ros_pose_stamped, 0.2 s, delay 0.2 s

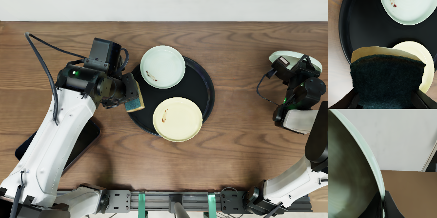R 463 -441 169, 91 -41 -2, 3 1 100, 4. L 316 141 203, 29 -26 -92, 22 -92 33, 40. Camera 64 36 787, 33 1 -94, 1 -100 0
right_pose: {position: {x: 0.4626, y: -0.4408, z: 0.1688}, orientation: {x: 0.597, y: 0.393, z: 0.372, w: 0.592}}
right_gripper: {position: 0.0039}
left_pose: {position: {x: 0.3159, y: 0.1415, z: 0.2029}, orientation: {x: 0.971, y: 0.133, z: 0.129, w: 0.150}}
left_gripper: {position: 0.0404}

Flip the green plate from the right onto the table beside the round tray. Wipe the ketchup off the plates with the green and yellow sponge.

right_pose: {position: {x: 0.4504, y: -0.4365, z: 0.1639}, orientation: {x: 0.609, y: 0.396, z: 0.364, w: 0.583}}
right_gripper: {position: 0.0189}
left_pose: {position: {x: 0.3118, y: 0.1475, z: 0.2036}, orientation: {x: 0.960, y: 0.197, z: 0.116, w: 0.161}}
left_gripper: {position: 0.0383}
